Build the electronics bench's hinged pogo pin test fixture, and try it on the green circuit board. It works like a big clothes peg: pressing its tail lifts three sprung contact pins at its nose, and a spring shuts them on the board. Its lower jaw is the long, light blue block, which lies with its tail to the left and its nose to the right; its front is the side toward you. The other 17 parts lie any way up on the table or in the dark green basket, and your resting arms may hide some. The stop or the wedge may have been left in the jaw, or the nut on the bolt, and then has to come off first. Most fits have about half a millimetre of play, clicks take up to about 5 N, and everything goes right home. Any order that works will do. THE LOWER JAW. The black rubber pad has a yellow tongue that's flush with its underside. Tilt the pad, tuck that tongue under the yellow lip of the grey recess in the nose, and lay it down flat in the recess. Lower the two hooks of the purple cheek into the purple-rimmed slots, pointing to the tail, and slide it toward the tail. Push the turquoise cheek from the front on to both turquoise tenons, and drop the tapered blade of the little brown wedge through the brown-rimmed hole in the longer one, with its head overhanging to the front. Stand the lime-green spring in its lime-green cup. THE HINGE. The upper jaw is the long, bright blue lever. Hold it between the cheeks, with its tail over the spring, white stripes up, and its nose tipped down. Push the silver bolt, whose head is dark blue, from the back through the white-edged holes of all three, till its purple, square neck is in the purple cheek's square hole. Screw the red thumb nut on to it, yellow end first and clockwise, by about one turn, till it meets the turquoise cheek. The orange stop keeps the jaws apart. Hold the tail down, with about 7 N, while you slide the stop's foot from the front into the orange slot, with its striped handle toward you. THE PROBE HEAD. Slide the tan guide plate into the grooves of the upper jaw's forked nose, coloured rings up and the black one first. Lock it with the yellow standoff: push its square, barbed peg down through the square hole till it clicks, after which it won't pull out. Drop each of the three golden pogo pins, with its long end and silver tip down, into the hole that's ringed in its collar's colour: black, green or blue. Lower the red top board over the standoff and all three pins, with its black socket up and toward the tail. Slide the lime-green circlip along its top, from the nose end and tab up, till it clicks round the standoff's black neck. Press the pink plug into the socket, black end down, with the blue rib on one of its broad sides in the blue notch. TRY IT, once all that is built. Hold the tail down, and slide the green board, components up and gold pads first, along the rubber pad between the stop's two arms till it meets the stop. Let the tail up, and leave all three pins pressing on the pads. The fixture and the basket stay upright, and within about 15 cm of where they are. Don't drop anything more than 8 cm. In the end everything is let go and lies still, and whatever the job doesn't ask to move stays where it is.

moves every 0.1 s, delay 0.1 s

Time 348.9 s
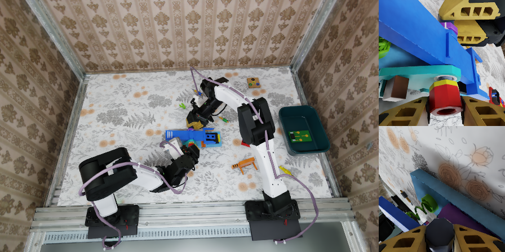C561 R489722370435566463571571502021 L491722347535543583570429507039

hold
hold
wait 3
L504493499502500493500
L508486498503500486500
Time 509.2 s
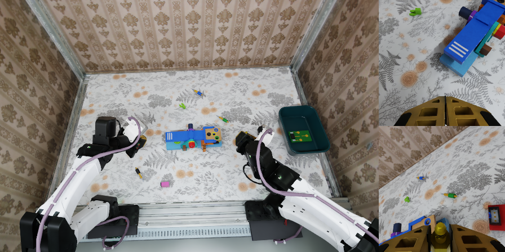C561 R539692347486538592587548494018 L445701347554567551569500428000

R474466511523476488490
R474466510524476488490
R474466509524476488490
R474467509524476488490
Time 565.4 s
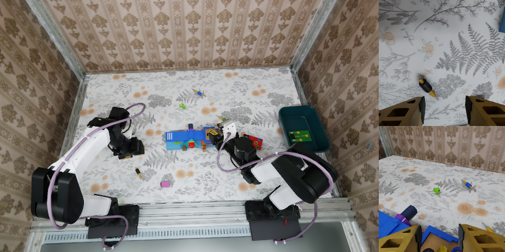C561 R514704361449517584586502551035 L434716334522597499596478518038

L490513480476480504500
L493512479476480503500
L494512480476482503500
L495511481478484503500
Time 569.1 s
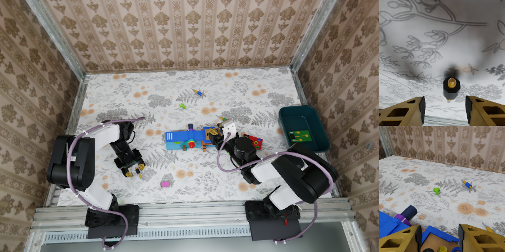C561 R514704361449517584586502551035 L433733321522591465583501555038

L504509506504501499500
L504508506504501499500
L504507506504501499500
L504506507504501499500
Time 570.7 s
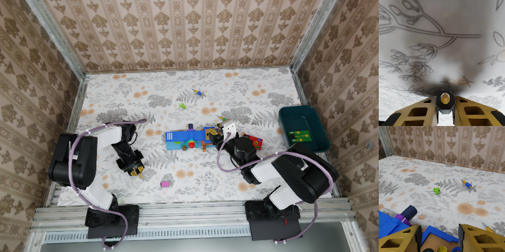C561 R514704361449517584586502551035 L434735322522592467584499554013

L500500499500500501488
L500500500500500500488
hold
hold
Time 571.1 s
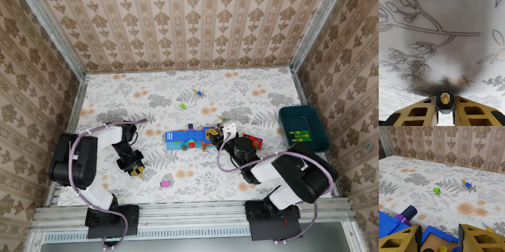C561 R514704361449517584586502551035 L434735322522592467584499554013

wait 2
R503511495493498496500 L501491501502502499490
R505521489486496491500 L504483502504505497490
R506525482480492488500 L508478504508510495490
R506525477478488487500 L512474507512514492490
R510517476479487489500 L517470510516518490490
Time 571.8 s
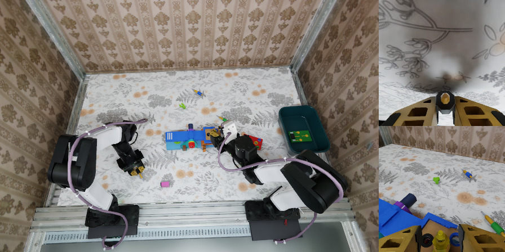C561 R517707358448529580584502553035 L435733322523593470586495550013

R514510476480487490500 L520470512517519490490
R517500475482486492500 L522470513518520490490
R518496473483484493500 L524470515519521489490
R523495475485486494500 L525470517519521489490
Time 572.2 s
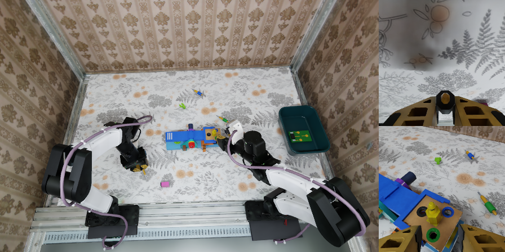C561 R525705354446544571580504559035 L441727325526595481593481530013

R528494478487488494500 L526469520520520489490
R520495481490490496500 L522474519518516490490
R517496481491489496500 L524473521519516489490
R517496480491489495500 L527471524521517488490
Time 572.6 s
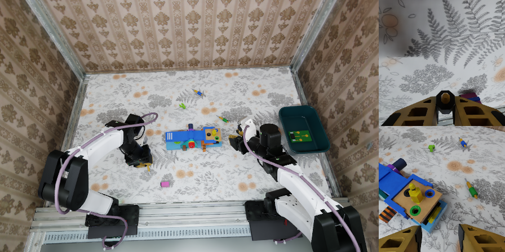C561 R534705352446552566579504561035 L446723327529595486595473516013

R524492485493492495500 L533467527524520487490
R525488488495493495500 L537465530527521486490
R518490487495492495500 L538464530527522485490
R512493485494491496500 L539463531527522485490
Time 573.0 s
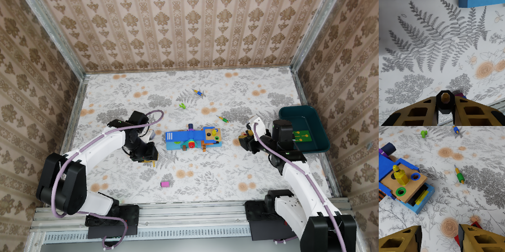C561 R545703352451559564580501561035 L453718331535593493593465495013

R508495486493491497500 L540462532528521485490
R509496488493493498500 L542461532528522484490
R506496489494493498500 L542461531528522484490
R502495489494493499500 L543460531528522484490
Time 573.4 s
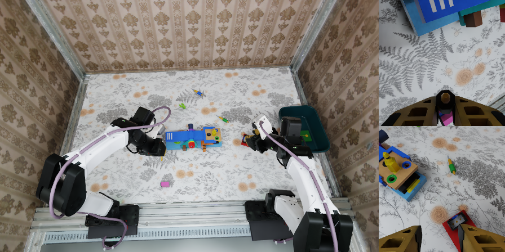C561 R550703351453565560578499563035 L462713337543590502587459472013

R500493492496493500500 L544462530528522484490
R501490495497495501500 L544463529527522484490
R499490496498496502500 L544465529527522484490
R496490495498496503500 L545466529527523484490
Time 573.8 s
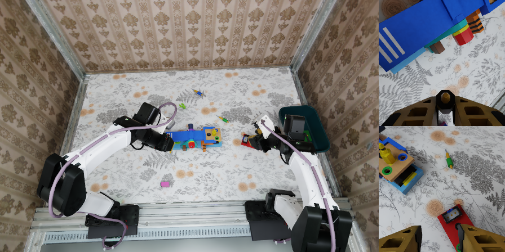C561 R552703351454568558576497565035 L473707342555583509573458447013

R494492494498496503500 L545466528527523484490
R494492493498496504500 L546465528527523484490
R494492494498497504500 L545465527528523484490
R494492494498497504500 L545464525528523483490
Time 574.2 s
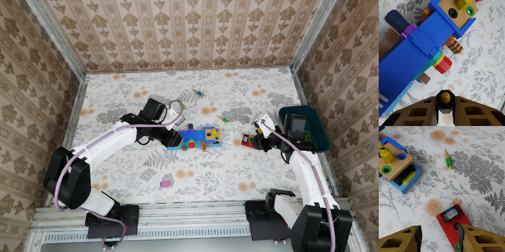C561 R552702351453568557576497565035 L482704347563577510560461430013

R495493495498497503500 L544465523528523483490
R497497495498498502500 L543465523528523483490
R498500496 L542466522528523483490
R499501497 L541467521528524482490
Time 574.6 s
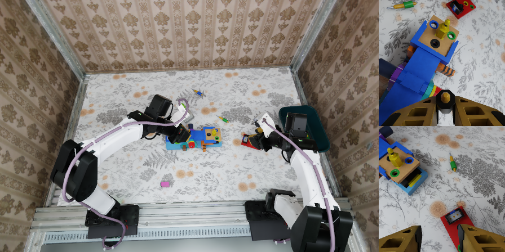C561 R551701350450567555574500567035 L490702351571569510542469415013

L540469519528523483490
L538471518528523483490
L535473516526521484490
L532475515525519485490
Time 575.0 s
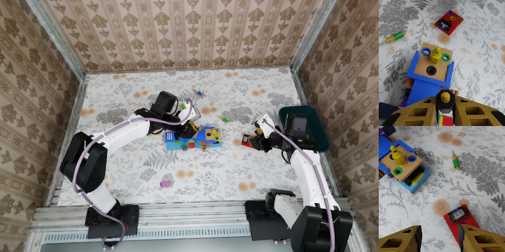C561 R551701349450568554574501567035 L498701355578562506523480405013

L528476514523516486490
L526476513521514487490
L524476514519511488490
L523477515518509489490
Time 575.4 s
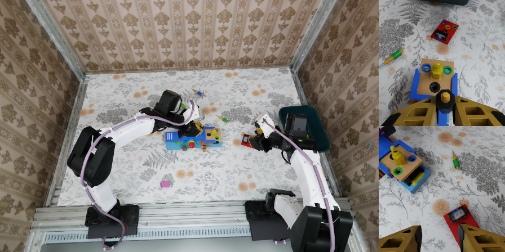C561 R551701349450568554574501567035 L502702357582557503511489401013

L522482512516507490490
L522487510513505491490
L521491507511505492490
L519493506509504493490
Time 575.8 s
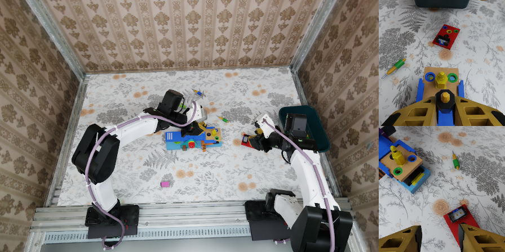C561 R551701349450568554574501567035 L506703358583555503508494401013

L516494505508504494490
L513491505508503494490
L512491505508503494490
L511492506508503494490
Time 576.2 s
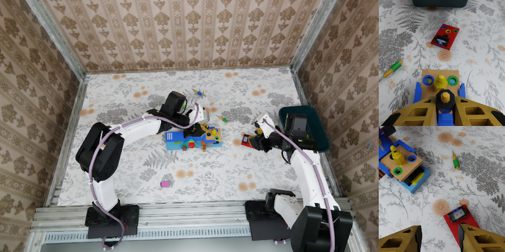C561 R551701349450568554574501567035 L507705358584555503507494400013

L510493505507502494490
L509496504506502495490
L508497503506502495490
L508497503506503496490
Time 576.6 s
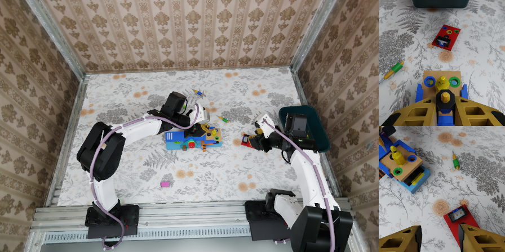C561 R551701349450568554574501567035 L508706359584554503507495400013

L508496503506503496490
L508494503506502495490
L508491503506502495490
L508491503506502495490
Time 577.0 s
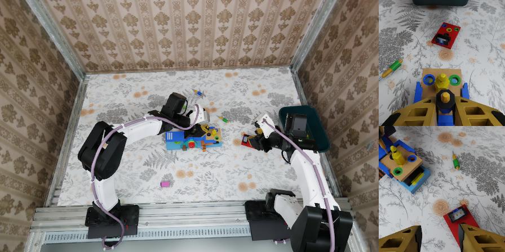C561 R551701349450568554574501567035 L508707359584555503507495400013

L508490503506502495490
L507491502506502496490
L505493502504502497490
L503496501503502498490
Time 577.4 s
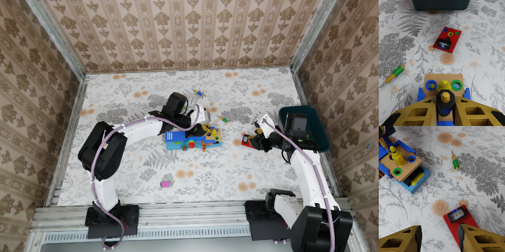C561 R551701350450568554574501567035 L509706359585552504506498400013

L501497501
L501499500
hold
hold
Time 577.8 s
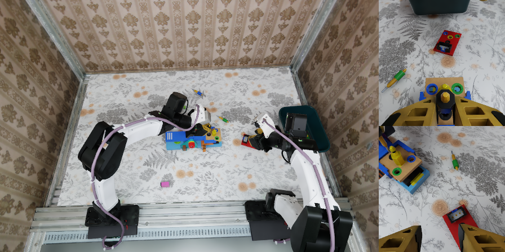C561 R551701350450568554574501567035 L510705359586551504504500400013

hold
L501501501
L501503500500501499490
L501505500
L500506500500500499490
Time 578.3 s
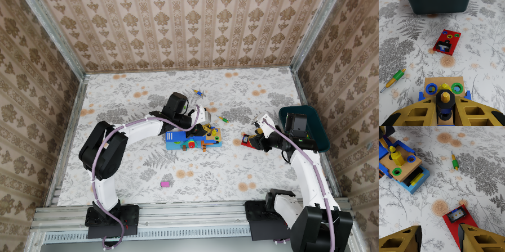C561 R551701350450568554574500567035 L510706359586551503504500400013

L499505500
L499505500
L499505500
L499506500
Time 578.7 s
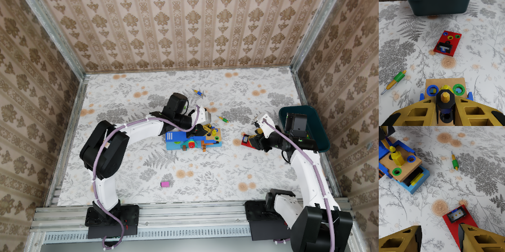C561 R551701350450568554574500567035 L510706360587550503503501400013

L498507499
L498508499
L498509499
L498509499
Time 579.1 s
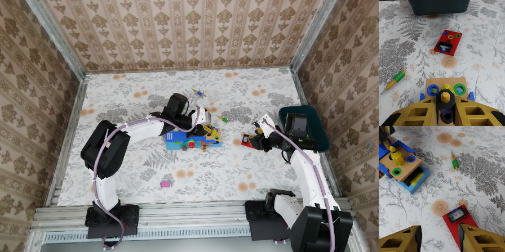C561 R551701350450568554574500567035 L511708360587550504503501400013

L497510498
L497509498
L497509498
L497508498
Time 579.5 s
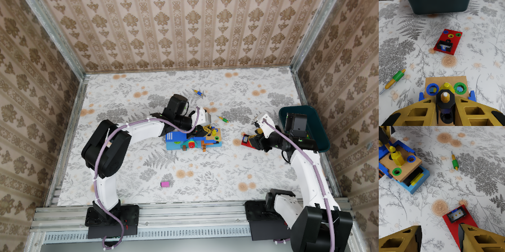C561 R551701350450568554574500567035 L511709360587549504503501400013

L497507498
L497507498
L497507498
L497507498498499502490
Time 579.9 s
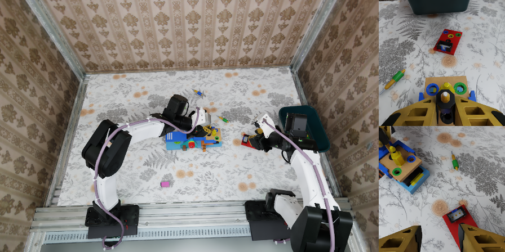C561 R551701350450568554574500567035 L511709360587549504503502400013

L497506498498499502490
L498505499
L498504500
L498503500
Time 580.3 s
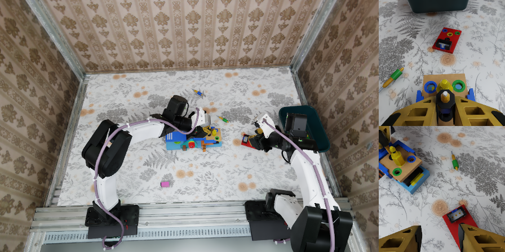C561 R551701350450568554574500567035 L510710359587550503503501400013

hold
hold
hold
L499502501500499501508
L500503502
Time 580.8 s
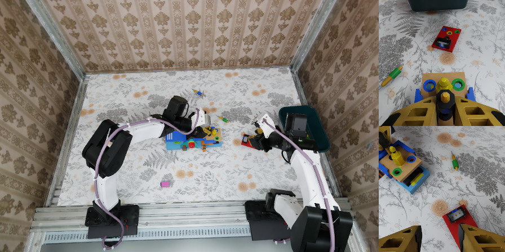C561 R551701350450568554574500567035 L510710359587550503503500400013

L500504502
L500505501
L500507501
L500507501
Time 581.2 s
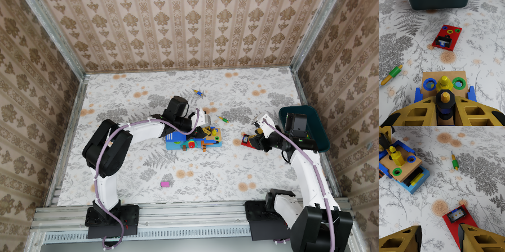C561 R551701350450568554574500567035 L510712359586551503504500400014

L501507501
L501506502
L501507502
L501508501
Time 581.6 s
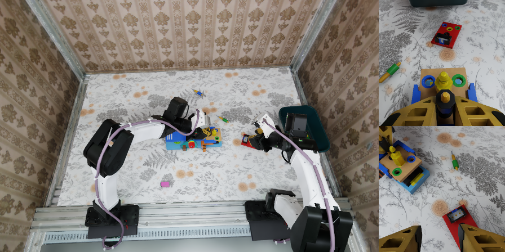C561 R551701350450568554574500567035 L510713359586551503504500400014

L501506501
L501504501
L501502501
hold
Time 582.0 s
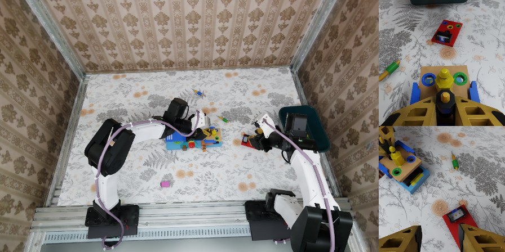C561 R551701350450568554574500567035 L510714359586551503504500400014

hold
hold
hold
hold
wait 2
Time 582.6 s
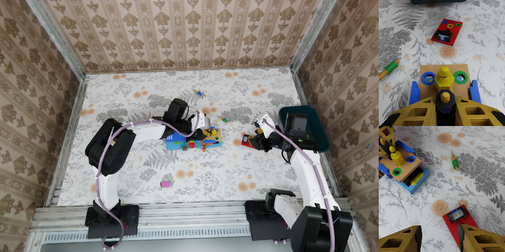C561 R551701350450568554574500567035 L510715359586551503504500400014

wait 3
L500500500500500500514
L500500500500500500507
hold
hold
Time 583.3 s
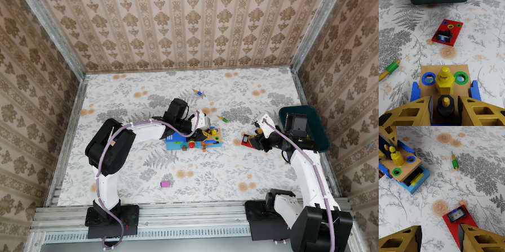C561 R551701350450568554574500567035 L510715359586551504504500400021

L493499499
L489497498499500501500
L486495498498501501500
L489490498
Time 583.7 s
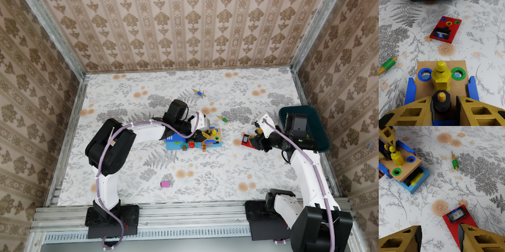C561 R551701350450568554574500567035 L509716358585552503504499400021

L483484501500501499500
L478480502501500499500
L480480501
L486482498
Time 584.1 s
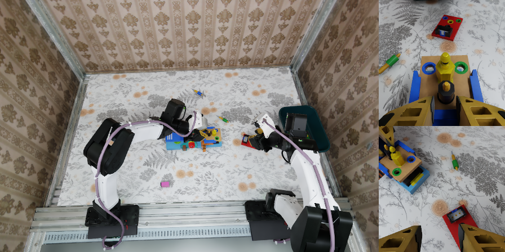C561 R551701350450568554574500567035 L505716360585552504506499400021

L493483496
L495483494
L495483495
L495483495
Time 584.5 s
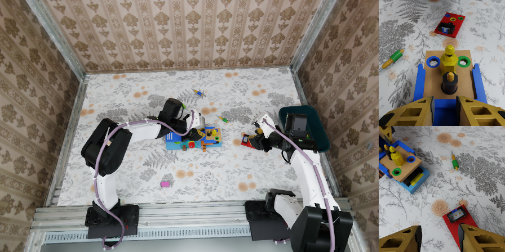C561 R551701350450568554574500567035 L504716360585552504506499400021

L496484496
L497489498
L497497499
L498501499
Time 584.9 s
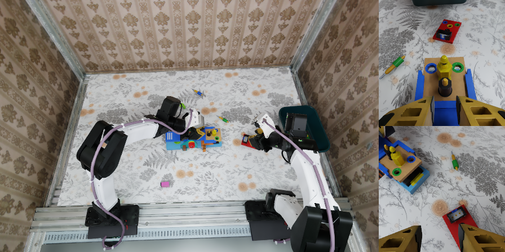C561 R551701350450568554574500567035 L504711359586551503504500400021

hold
hold
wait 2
R498498515505501500500
R496495530509502499500
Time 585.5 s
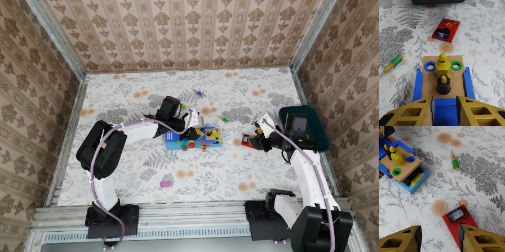C561 R551700350450567555574499567035 L503711359586551503504500400021

R496495534510503499500
R490503538506502501500
R486507540504502502500
R481512542502501502500
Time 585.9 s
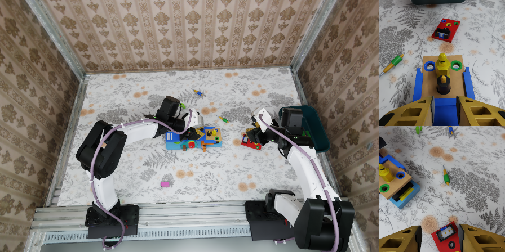C561 R548701360450563559574494568035 L503711359586551503504500400021

R478511544502501502500
R484505536503501502500
R484506537502502502500
R483509538501502502500
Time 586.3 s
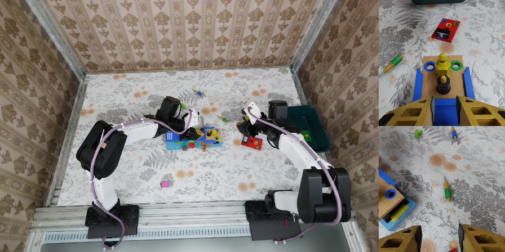C561 R541704369448563558572495569035 L503711359586551503504500400021

R485509531
R484512532500501502500
R484513534
R485511530
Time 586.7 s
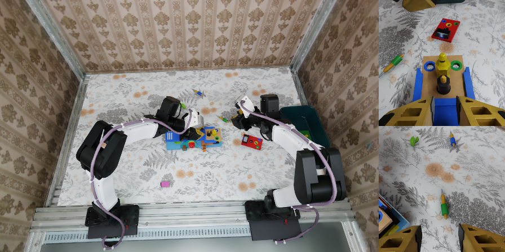C561 R536707379447562558571496570035 L503711359586551503504500400021

R483514531500501502500
R482514533
R484514531
R482517531499501501500
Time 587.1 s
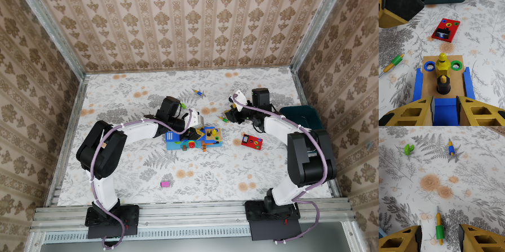C561 R530710388445561557571497571035 L503711359586551503504500400021

R481518532
R482518532499500501500
R480521532
R480523533
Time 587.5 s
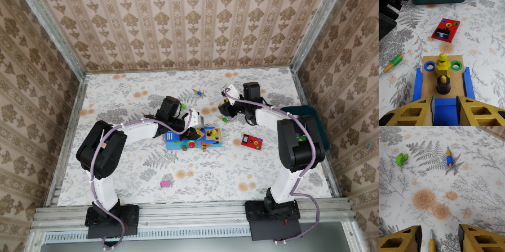C561 R524713397444561556570497572035 L503711359586551503504500400021

R479524534498500501500
R477526534
R478527533498500501500
R479526529
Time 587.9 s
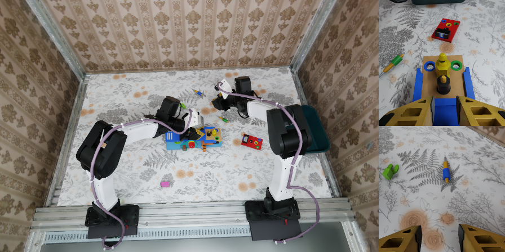C561 R517717409443560556569497573035 L503711359586551503504500400021

R481526525498500501500
R484525520
R486524517
R488524513
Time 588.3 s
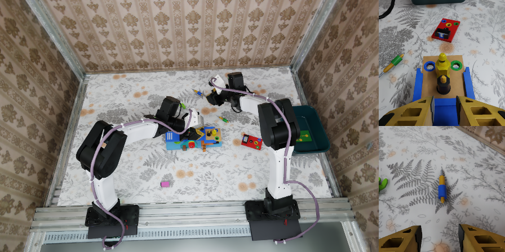C561 R512720417442559556568497574035 L503711359586551503504500400021

R492522507497501500500
R493523505497501500500
R493524505497501500500
R492524506497501500500
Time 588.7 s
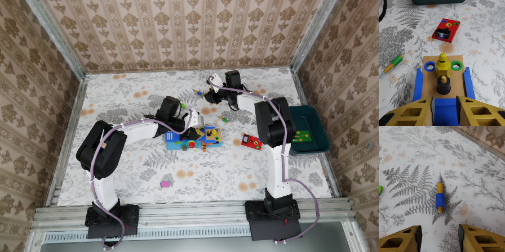C561 R510721419441558556567497574035 L503711359586551503504500400021

R491524506497501500500
R491523506497501500500
R492523506
R494522504497501500500
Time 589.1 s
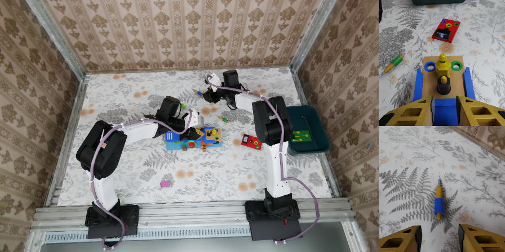C561 R508722421441558556567497574035 L503711359586551503504500400021

R496522501497501500500
R496521500496501500500
R496521499497501500500
R496521499497501500500
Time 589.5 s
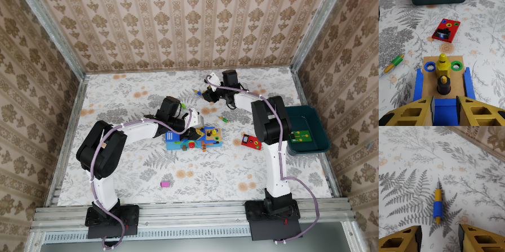C561 R508722422441557556567497574035 L503711359586551503504500400021

R497521499496501500500
R497519498496501500500
R499511499
hold
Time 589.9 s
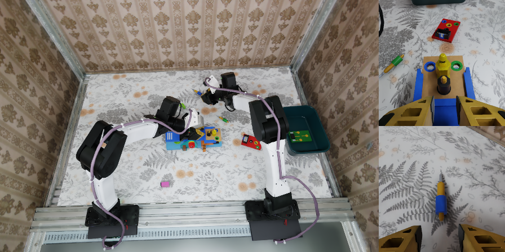C561 R507729421441560554567500574035 L503711359586551503504500400021

R500497502
R500497502
R500497502
R500498501
